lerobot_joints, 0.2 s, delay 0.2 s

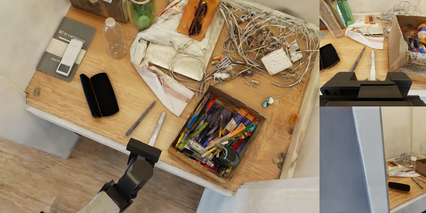R joints -19 117 50 31 -20 -12, 450 -100 12, 84 8 -54, 8 -100 -2, 28. Camera 360 -186 1007, 23 11 -97, 45 -89 0
{"j1.pos": -18.7, "j2.pos": 116.5, "j3.pos": 49.7, "j4.pos": 31.4, "j5.pos": -19.8, "j6.pos": -12.0, "grip.pos": 37}

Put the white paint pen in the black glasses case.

{"j1.pos": -17.5, "j2.pos": 117.4, "j3.pos": 55.1, "j4.pos": 24.1, "j5.pos": -18.0, "j6.pos": -13.1, "grip.pos": 37}
